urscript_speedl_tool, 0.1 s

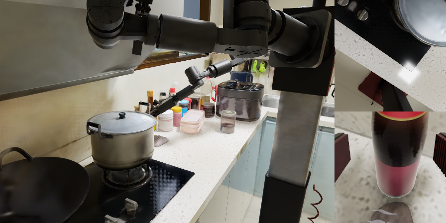R -136 452 1216, -81 57 13, 16 0 99, 68. L -84 48 676, -20 97 13, -9 -15 98, 86. Camera 529, 0 31 95, 100 0 0

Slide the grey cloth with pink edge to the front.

speedl(in_tool([-0.008, -0.003, -0.029, -0.01, -0.07, 0.02]), a=5) # right
rq_move(25) # right
speedl(in_tool([0.000, 0.000, 0.000, 0.00, 0.00, 0.00]), a=5) # left
rq_move(0) # left
